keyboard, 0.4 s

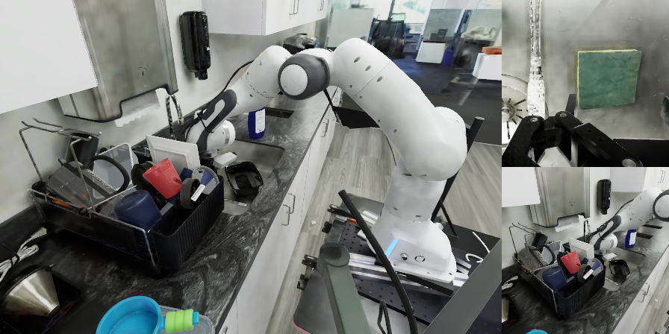R -184 674 867, -5 97 -23, -37 -23 -90, 83. Camera 741, 0 53 85, 100 0 0

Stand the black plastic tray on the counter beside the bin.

> d48 r24 w22 i8 q11 l1 x38
